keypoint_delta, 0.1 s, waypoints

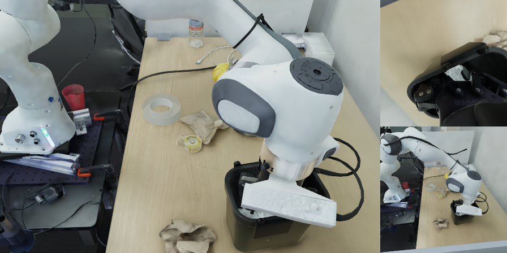R 162 566 333, 0 100 0, -96 0 28, 62. Camera 656, 0 69 72, 100 0 0

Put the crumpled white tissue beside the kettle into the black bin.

R499447500504501499495500501
